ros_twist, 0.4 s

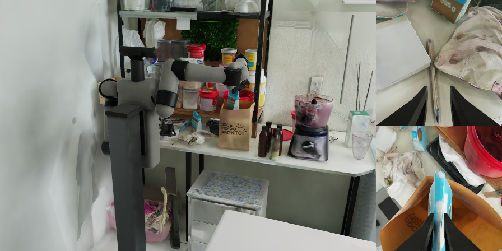R 564 -300 337, 36 43 -83, 76 -65 0, 11. L 470 40 65, 78 -23 -58, -17 -97 17, 25. Base. Camera -1314 -802 838, 87 36 -34, 38 -92 0

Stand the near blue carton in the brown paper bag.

right_twist: {linear: {x: -0.001, y: 0.004, z: -0.117}, angular: {x: 0.04, y: 0.04, z: 0.04}}
right_gripper: {position: 0.000}
left_twist: {linear: {x: 0.011, y: -0.003, z: -0.052}, angular: {x: 0.10, y: 0.03, z: -0.01}}
left_gripper: {position: 0.026}
cmd_vel: {linear: {x: 0.000, y: 0.000}, angular: {z: 0.000}}
